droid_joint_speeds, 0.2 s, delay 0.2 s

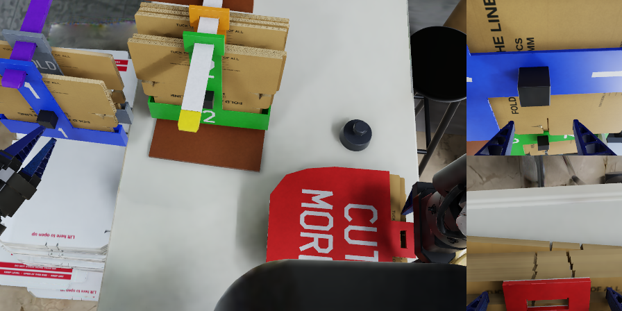R joints -41 -75 54 -117 -69 70 57, 282 -266 74, 0 0 -100, -100 7 0, 95. L joints -3 50 -17 -59 3 -55 -43, 430 376 147, 90 -44 -2, 3 0 100, 49. Camera 121 38 891, 36 1 -93, 3 -100 0

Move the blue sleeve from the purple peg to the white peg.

[0.00, 0.00, 0.00, 0.00, 0.00, 0.00, 0.00, 0.08, -0.18, -0.06, -0.06, 0.11, -0.04, 0.05, -0.02, 0.51]
